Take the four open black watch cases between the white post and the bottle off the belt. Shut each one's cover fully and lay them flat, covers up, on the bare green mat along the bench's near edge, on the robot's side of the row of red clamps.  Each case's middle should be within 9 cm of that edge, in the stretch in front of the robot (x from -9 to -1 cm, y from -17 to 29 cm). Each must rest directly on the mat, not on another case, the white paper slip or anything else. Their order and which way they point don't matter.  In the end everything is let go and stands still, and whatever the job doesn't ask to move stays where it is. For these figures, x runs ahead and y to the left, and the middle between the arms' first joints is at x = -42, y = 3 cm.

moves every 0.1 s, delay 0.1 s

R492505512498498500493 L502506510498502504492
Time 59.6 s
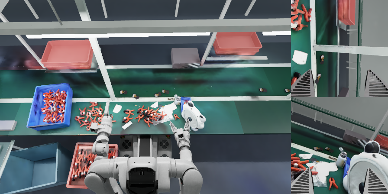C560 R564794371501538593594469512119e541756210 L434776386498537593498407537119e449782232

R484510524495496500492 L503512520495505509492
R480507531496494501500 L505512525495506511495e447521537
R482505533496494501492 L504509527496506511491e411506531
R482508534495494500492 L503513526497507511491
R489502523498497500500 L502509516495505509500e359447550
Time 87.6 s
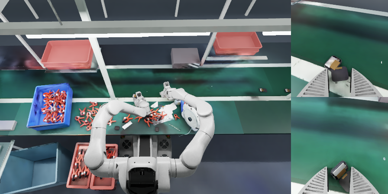C560 R541838456490585551598500519049e593731348 L479838443475571566593500536050e456713357

R501502497
R501502497
R501502497
R501502497
R501502498
R501496498499500500506
R501490498499500500506
R501484501500500500519
R501481503501500500516
R500486503501500500509
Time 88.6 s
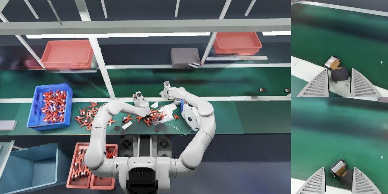C560 R542835454491586550598499519064e593729348 L479838443475571566593500536050e456713357

R499492504
R499496504
R499496504
R498496504
R498496504
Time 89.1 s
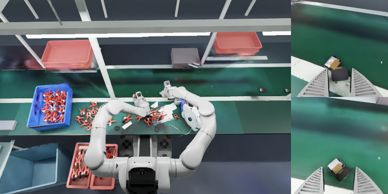C560 R542833454491586550598499519069e594728347 L479838443475571566593500536050e456713357

R498496503
R499498502
R499498502
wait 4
R503503494498500500500
R506507488496500500500
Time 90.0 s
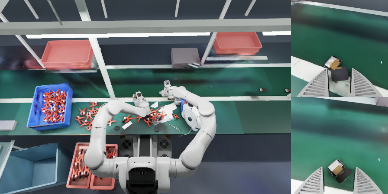C560 R542832455491586550598499519069e594728347 L479838443475571566593500536050e456713357

R502510483495499500500
R497511481496498499500
R493510486498496499500
R492508493499494499500
R493504497499491499500
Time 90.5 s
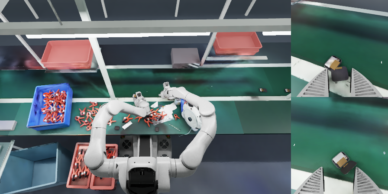C560 R540834450488588546597501523069e594728347 L479838443475571566593500536050e456713357

R495501498499488499500
R496497501499487499500
R495496502499486499500
R492498504499486499500
R491500506499486499500e488504506
